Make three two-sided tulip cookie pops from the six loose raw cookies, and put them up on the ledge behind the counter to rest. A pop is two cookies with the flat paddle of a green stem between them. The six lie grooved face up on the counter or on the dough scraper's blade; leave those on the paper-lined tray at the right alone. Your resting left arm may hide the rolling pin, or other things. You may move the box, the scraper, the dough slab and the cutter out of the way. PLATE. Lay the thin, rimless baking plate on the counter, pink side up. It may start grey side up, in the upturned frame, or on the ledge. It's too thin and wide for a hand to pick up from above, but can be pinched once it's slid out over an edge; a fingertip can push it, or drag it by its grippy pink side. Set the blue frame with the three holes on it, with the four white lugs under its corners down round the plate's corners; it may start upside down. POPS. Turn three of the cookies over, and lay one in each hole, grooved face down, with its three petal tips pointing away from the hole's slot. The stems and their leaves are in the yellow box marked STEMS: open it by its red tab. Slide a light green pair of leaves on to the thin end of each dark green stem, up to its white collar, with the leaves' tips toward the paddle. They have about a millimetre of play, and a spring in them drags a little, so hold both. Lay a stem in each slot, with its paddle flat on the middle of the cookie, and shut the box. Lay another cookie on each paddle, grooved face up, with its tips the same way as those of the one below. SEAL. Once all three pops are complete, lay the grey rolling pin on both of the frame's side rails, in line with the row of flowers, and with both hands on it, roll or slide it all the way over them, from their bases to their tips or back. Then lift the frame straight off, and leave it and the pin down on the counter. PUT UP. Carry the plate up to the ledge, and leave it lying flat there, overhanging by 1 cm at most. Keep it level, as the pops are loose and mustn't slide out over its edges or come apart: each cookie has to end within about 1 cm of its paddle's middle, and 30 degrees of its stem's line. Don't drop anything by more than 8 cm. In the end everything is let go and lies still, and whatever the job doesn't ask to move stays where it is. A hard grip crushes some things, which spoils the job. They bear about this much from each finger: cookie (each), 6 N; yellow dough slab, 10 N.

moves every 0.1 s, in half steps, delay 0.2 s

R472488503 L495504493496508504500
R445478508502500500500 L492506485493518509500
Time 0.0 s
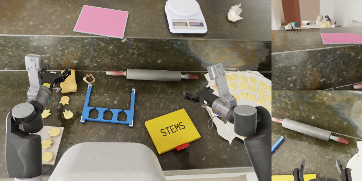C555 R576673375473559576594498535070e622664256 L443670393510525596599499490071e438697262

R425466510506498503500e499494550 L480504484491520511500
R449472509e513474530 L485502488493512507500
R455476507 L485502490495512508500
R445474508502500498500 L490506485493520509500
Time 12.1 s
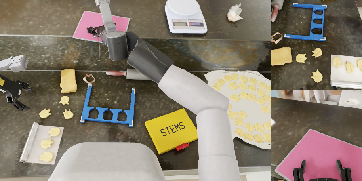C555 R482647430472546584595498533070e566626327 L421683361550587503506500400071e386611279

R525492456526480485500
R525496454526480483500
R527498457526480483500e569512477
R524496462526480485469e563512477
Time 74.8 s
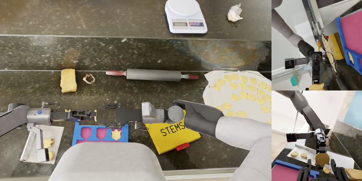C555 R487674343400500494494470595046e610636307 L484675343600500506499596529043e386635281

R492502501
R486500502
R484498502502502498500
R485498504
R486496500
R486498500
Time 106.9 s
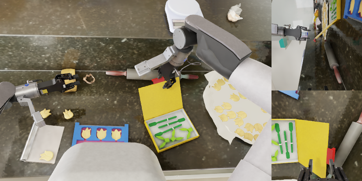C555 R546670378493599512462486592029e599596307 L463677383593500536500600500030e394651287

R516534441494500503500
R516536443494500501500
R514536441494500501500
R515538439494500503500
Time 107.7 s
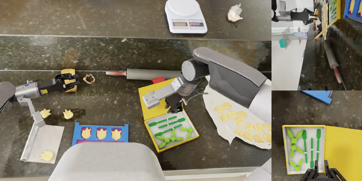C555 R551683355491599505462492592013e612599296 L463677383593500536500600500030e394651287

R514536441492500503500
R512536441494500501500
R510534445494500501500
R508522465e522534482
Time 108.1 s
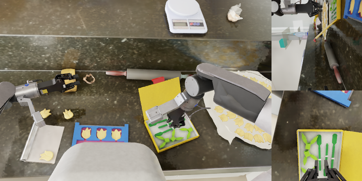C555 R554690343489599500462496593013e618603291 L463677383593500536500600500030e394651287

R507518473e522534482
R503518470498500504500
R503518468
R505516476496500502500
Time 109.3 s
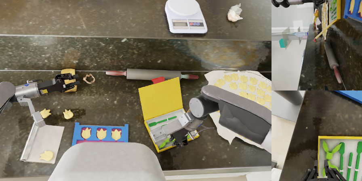C555 R556699329487599495462499592013e625613283 L463677383593500536500600500030e394651287

hold
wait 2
R502518498498502500500
R500536498
R502540496
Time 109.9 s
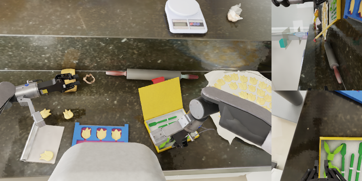C555 R556700329487599495462499593013e625614283 L463677383593500536500600500030e394651287

R502536496
R502520498498500500487
R502508498498500500487e502512502
R500502500500500500495e502512500
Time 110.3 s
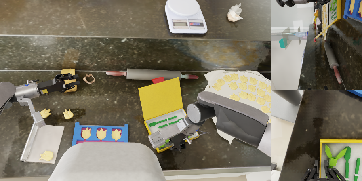C555 R556706329487599495463500593009e625615285 L463677383593500536500600500030e394651287

hold
hold
hold
R495500508500508500498
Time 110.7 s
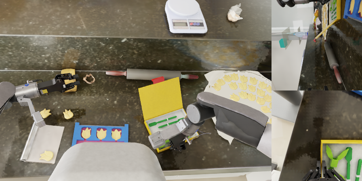C555 R556707328487599494463500593003e625616285 L463677383593500536500600500030e394651287

R492500515500514500498
R489500527500522500497
R486500537502528498497
R486500541502530498497
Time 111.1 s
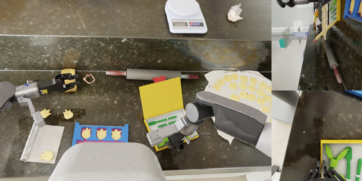C555 R555707330486599495469501595003e624616287 L463677383593500536500600500030e394651287

R485500543502530498497
R487500543502530500497
R487500545502528500497
R489500545502530498497
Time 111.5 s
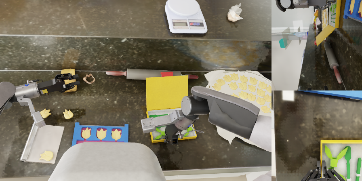C555 R551707336486599497490501599003e621615292 L463677383593500536500600500030e394651287

R489500545502530498497
R489500547502530500497
R489500545502528500497
R495500532502518498497
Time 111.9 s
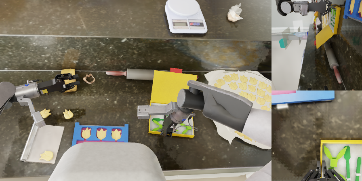C555 R548707344486599501511501599003e618616297 L463677383593500536500600500030e394651287

R495500526500514498497
R495500528502514500497
R497500528502514500497
R499500524502512500497
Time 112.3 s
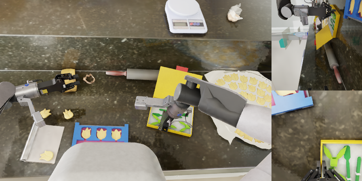C555 R547707349486599502524501597003e616618300 L463677383593500536500600500030e394651287

R500500520502508498497
R500500520502508498497
R500500522502510500497e489488509
R500500522502510500497e489484509
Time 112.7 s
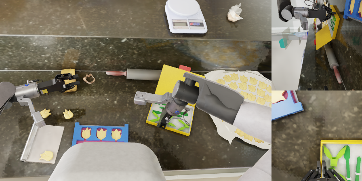C555 R546707352487599503531501595003e614619302 L463677383593500536500600500030e394651287

R502500520502508498497
R500500500500500500497
R500500500500500500497
hold
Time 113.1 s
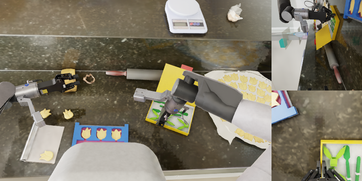C555 R545707354486599504535501594003e613618303 L463677383593500536500600500030e394651287

hold
hold
hold
R500500500500500500514
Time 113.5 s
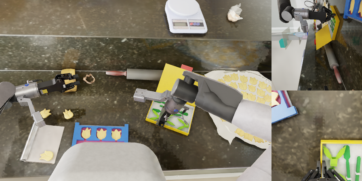C555 R545707354486599504535501594003e614618303 L463677383593500536500600500030e394651287

R500500500500500500511
R500500500500500500509
hold
hold
hold
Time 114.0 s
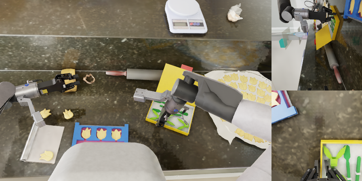C555 R545707354486599504535501593013e613618303 L463677383593500536500600500030e394651288

R503484508 L528506505
R506468517502502498500 L557510512
R508462523504504496500 L571512510
R516476540501502494500 L571514510
R528486561497502490500e461456528 L571516514
R533494566497502488500e454454531 L569514511
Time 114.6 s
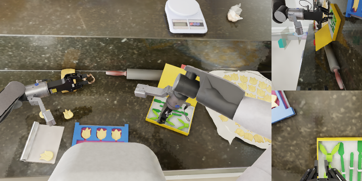C555 R546702356488599504537501593013e612615304 L473678386593500537500600501030e397653290

R535494566499502488500 L565512511
R537498566497502488500 L563514513
R537500570497502488500 L567514511
R525500547499500490500 L544510507
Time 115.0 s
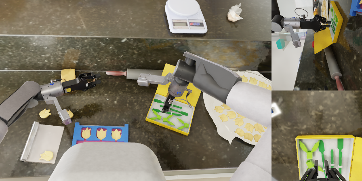C555 R552701368495600501538501593013e604609309 L485680389593500537500600501030e402655294

R510502519 L547510509
R502502502 L559516514
L571514512
L569514511
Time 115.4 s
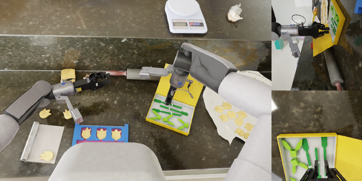C555 R556701376500600500538500592013e598608313 L495682392593500537500600501030e407657298

L567514513
L565512511
L539510508
L532508505
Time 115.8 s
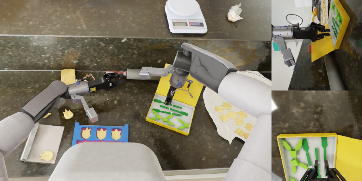C555 R556701376500600500538500592013e598608313 L509685394593500537500600501030e415660303

L531508507
L536506506
L528506505
L522506504
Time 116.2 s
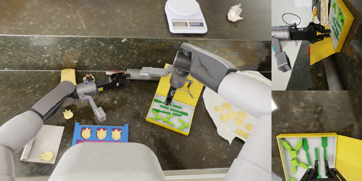C555 R556701376500600500538500592013e598608313 L515686396593500537500600500030e421661305

L520506502
L518504502
L516504502
L516504504
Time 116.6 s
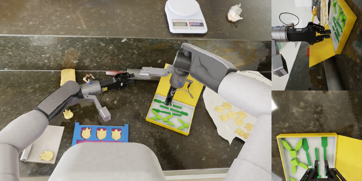C555 R556701376500600500538500592013e598608313 L519687397593500537500600500030e424662307

L514504501
L510502501
L506502501
L504500498
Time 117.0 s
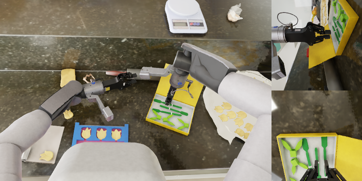C555 R556701376500600500538500592013e598608313 L521688397593500537500600500030e426662307

L502500498
hold
hold
hold
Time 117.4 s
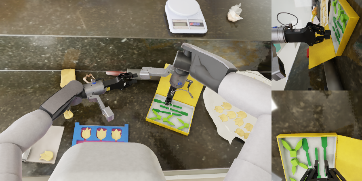C555 R556701376500600500538500592013e598608313 L522688397593500537500600500030e426662308

hold
R498506498500498500500
R496510496500494500500
R495512493500494500500
R495514491498494500500
R493514491498494502500
R495514493498494500500
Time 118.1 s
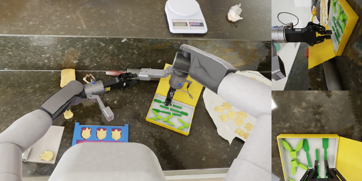C555 R556702376500600501535499594013e598608314 L522688397593500537500600500030e426662308

R495514493500494500500
R495514491500494500500
R495514491498494500500
R496514496
